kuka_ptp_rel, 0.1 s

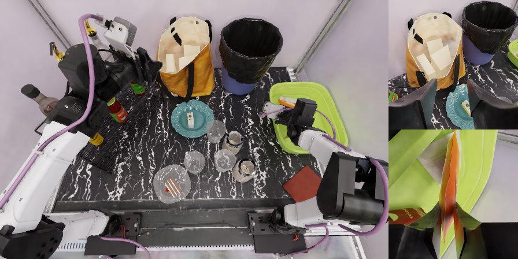R joints -12 96 49 8 3 -83, 428 -436 98, 75 -20 -62, 58 -24 78, 14. L joints -21 84 88 -10 10 0, 427 110 406, 85 -52 -10, -52 -85 1, 45. Camera 28 -13 780, 43 1 -90, -1 -100 -2

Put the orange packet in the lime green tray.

R: PTP_REL {A1 -0.09, A2 1.22, A3 -0.37, A4 1.63, A5 -0.19, A6 0.06}
R: GRIP(8.8)
L: GRIP(45.1)
